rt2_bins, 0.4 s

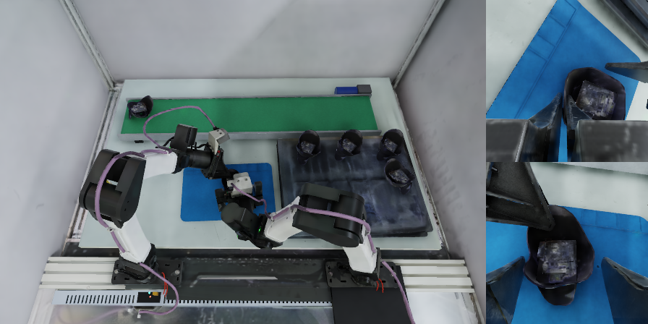R 254 52 44, 95 20 -24, 21 -98 1, 84. L 307 85 50, 18 -82 -55, -78 -46 43, 3. Camera -173 9 950, 50 2 -86, 1 -100 -2

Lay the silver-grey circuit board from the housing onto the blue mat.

0 136 130 119 128 128 128 0 128 128 128 128 128 128 255
